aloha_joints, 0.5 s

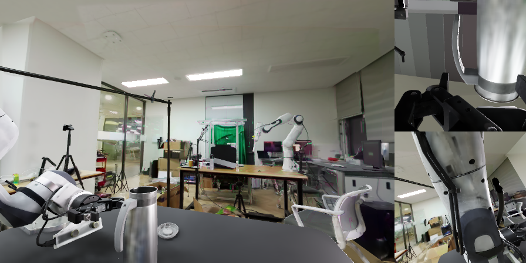R joints 74 73 -37 -93 -21 84 140, 439 95 168, -9 -99 7, 100 -9 1, 84. Camera 95 -324 366, 91 40 9, 40 -92 1
[1.293, 1.282, -0.651, -1.618, -0.359, 1.468, 2.442, 0.95]

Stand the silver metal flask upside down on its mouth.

[1.214, 1.482, -0.692, -1.362, -0.428, 1.308, 2.337, 1.00]
